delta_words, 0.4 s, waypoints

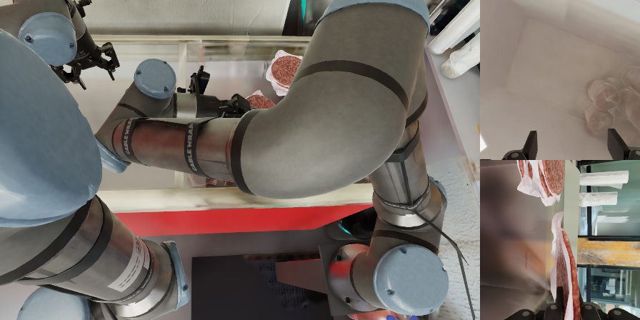R 92 650 380, 95 27 12, 27 -96 4, 12. L -324 635 451, -1 100 -1, 90 1 44, 70. Camera 722, 7 93 36, 100 -7 0

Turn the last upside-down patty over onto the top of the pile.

R left 1 up 11 tipright 1 L right 0 close 1
